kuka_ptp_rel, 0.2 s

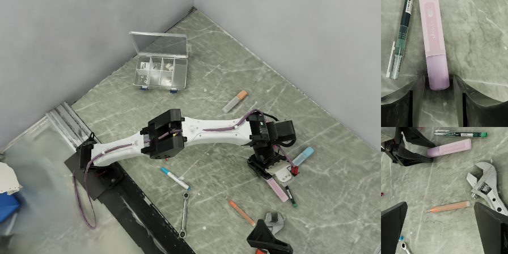R joints 20 34 25 -20 8 38, 239 -220 142, 86 17 -48, -12 -86 -50, 89. L joints -38 153 134 -48 45 56, 395 -126 19, -20 -74 -64, -97 25 1, 38. Camera 162 4 748, 21 22 -95, 72 -69 0

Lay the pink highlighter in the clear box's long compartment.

L: PTP_REL {A1 -1.11, A2 -1.28, A3 -2.66, A4 4.86, A5 -1.90, A6 -5.66}
L: GRIP(38.6)
